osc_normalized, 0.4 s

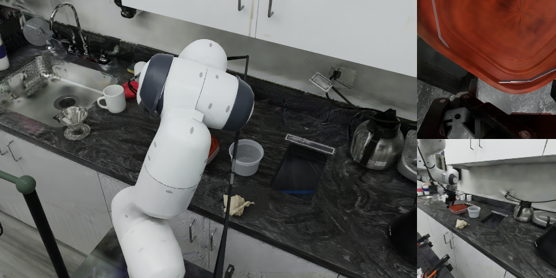R 453 231 46, -14 12 -98, -85 -52 6, 88. Camera -344 -322 986, 65 33 -68, 46 -89 0

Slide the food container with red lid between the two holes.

[0.229, -0.101, -0.001, -0.006, -0.003, -0.103, -1.00]
